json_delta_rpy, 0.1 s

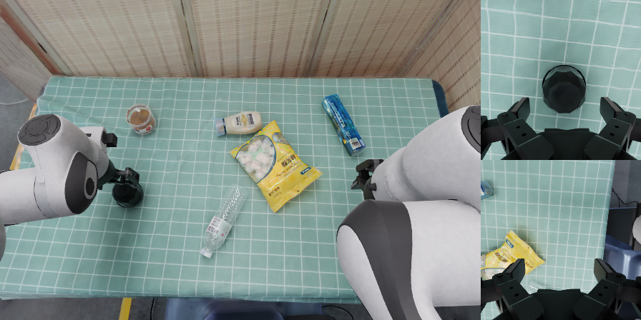R 330 -248 310, 1 0 -100, -100 2 -1, 85. L 472 313 102, 0 1 -100, 1 -100 -1, 85. Camera 224 -23 860, 37 0 -93, -5 -100 -2

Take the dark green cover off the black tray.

{"left": {"position": {"x": -0.2, "y": -0.1, "z": -8.4}}}
